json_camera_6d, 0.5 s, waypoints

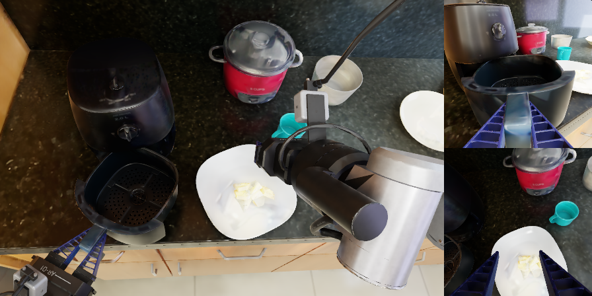R 94 -7 556, -25 -31 92, 97 1 26, 55. L -243 167 585, 43 -73 53, 89 43 -14, 27. Camera 741, 8 -48 -88
{"right": {"position": [0.094, -0.007, 0.556], "rotation": [0.086, -0.951, -0.297, 0.965, 0.006, 0.261], "gripper": 0.055}, "left": {"position": [-0.243, 0.167, 0.585], "rotation": [0.127, -0.532, -0.837, 0.893, 0.428, -0.136], "gripper": 0.027}}

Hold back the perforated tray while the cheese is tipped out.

{"right": {"position": [0.094, -0.007, 0.556], "rotation": [0.086, -0.951, -0.298, 0.966, 0.006, 0.260], "gripper": 0.053}, "left": {"position": [-0.243, 0.154, 0.590], "rotation": [0.121, -0.525, -0.842, 0.904, 0.409, -0.125], "gripper": 0.000}}
